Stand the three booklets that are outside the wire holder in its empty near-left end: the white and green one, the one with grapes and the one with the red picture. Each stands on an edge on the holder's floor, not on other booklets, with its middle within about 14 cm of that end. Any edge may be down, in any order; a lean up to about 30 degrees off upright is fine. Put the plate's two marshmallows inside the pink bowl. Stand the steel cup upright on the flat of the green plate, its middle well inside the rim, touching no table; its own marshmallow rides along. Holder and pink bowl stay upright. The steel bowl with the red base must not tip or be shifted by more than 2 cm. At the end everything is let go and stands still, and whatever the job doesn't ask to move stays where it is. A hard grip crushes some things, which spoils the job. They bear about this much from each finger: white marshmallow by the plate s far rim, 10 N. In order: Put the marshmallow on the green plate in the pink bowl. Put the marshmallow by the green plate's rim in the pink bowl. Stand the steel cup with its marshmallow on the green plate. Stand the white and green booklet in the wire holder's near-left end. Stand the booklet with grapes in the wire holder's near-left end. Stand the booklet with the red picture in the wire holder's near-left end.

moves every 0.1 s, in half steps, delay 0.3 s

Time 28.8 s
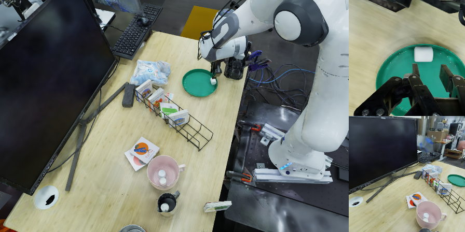C559 R546727447500600500510500401037e579580372

R503560512
R499554515
R498542514
R497536516
R497532516
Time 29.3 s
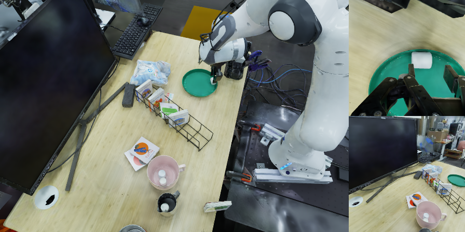C559 R547733446499600498513498401047e577582375

R498532514
R498534514
R498532513
R498526513
R500522513
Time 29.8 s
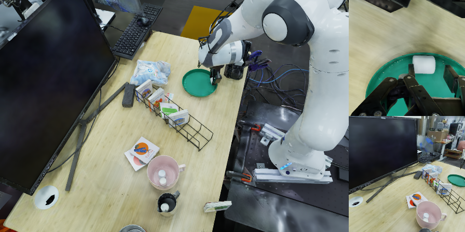C559 R547738446499600498513498401047e575585377

R498516514
R498514513
R498514513
R499514511
R500514509
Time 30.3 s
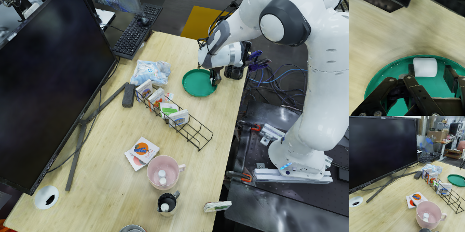C559 R547740446499600498513498401047e574586378

R501510507
R500506504
hold
hold
hold
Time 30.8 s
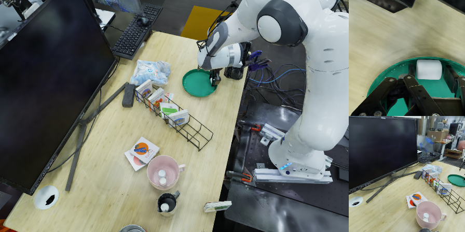C559 R547741448500600500514500401047e573587379

hold
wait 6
R501498498498500499480
R501498498498500499480
R501498498498500499483
R501498498498500499493
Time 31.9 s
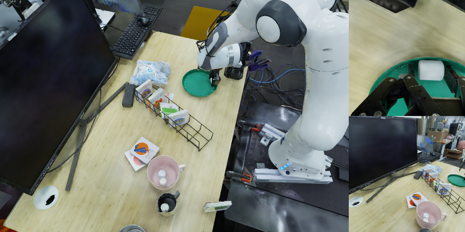C559 R547742448500600500514500401046e572588379

hold
hold
hold
hold
hold
hold
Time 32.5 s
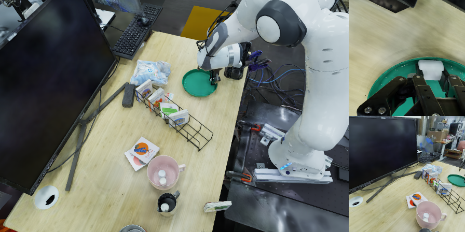C559 R547742448500600500514500401027e572588379

hold
R502480501
R502460501
R497436492
R492420480501502498500
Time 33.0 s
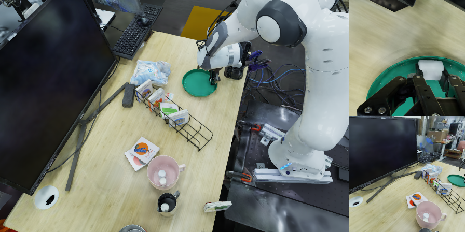C559 R547741448500600499514499401027e573587379

R485430462
R484446450502504496500
R486466445
R490478451502504496500
R495486460
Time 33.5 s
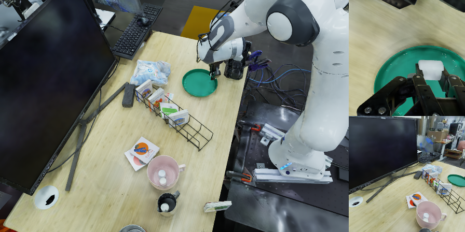C559 R545731448500600499515499401027e577582374

R498488468
R499490473502502496500
R499490473
R497490474
R497490474
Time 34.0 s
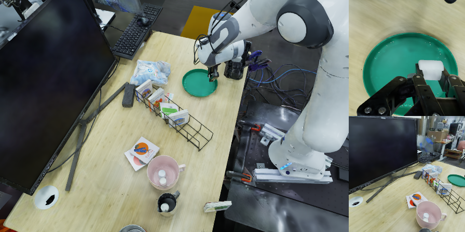C559 R543727441502600499514499401027e579579369

R499492479
R501494485
R502496487
R502498490
R502500492
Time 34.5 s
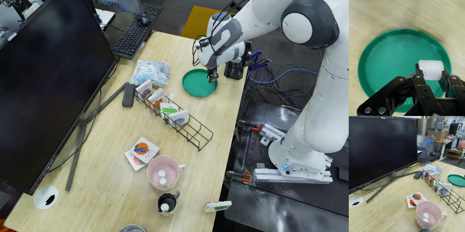C559 R542725438502600499515499401027e580577367

R500500496
hold
hold
R500500504
R500502504
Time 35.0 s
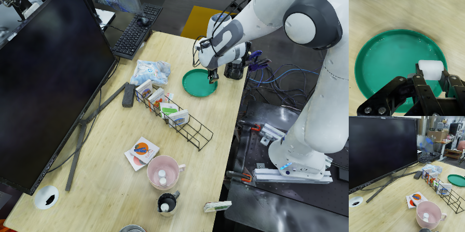C559 R542725437503600499514499401027e581577366

R498502504
R498502504
hold
hold
hold
hold
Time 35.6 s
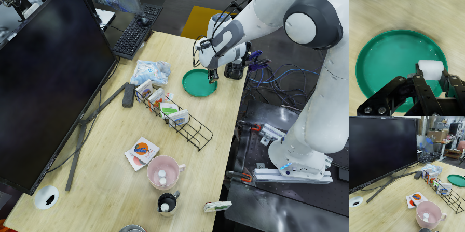C559 R542725437503600500513499401027e581577366

R487492476501500498500
R475482450500502496500
R465472428
R461464415500502496500
R463458410
R469458408498502495500
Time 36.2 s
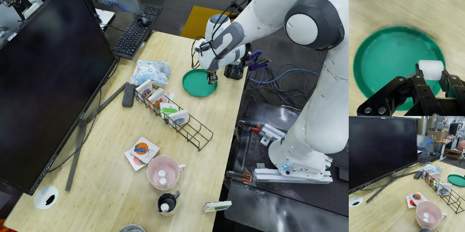C559 R540724434504600501514500401027e581576364

R472458409496504494500
R472460409496504494500
R473462412496504494500
R472466409496504494500
R470468408496504494500
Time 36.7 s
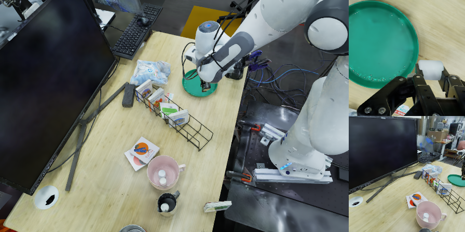C559 R531719419507600503514502401027e586572357

R469470408497502492500
R468472409497502492500
R468472409497502492500
R469474412497504492500
R468476414500504491500
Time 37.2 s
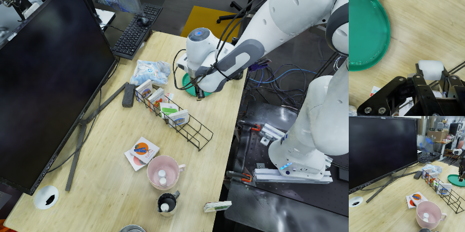C559 R524714402509600502513501401027e591570353

R465476415500504491500
R464476417500502491500
R462478418500502491500
R460480417501502489500
R460482417499504488500
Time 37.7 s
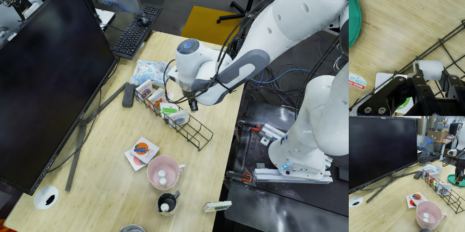C559 R517711385512599502512500401027e592569349

R456486415499504488500
R453490416499504488500
R452496415499504488500
R451502412497504488500
R450506410497504488500
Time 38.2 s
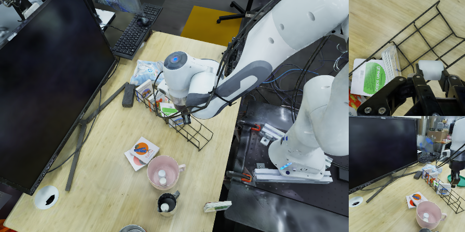C559 R510708369514599503512501401027e591569346

R450508410497504488500
R451510408497506488500
R449510407497506488500
R451510408497506488500
R450514405495504487500
